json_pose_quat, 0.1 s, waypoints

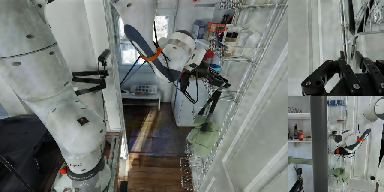R 586 197 342, 87 -26 -42, 31 95 6, 30. Camera 192 -282 592, 6 84 -53, 100 -6 0
{"arm": {"position": [0.586, 0.197, 0.342], "rotation": [0.535, 0.147, 0.830, -0.061], "gripper": 0.030}}

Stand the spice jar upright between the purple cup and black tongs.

{"arm": {"position": [0.585, 0.202, 0.344], "rotation": [0.536, 0.147, 0.829, -0.052]}}
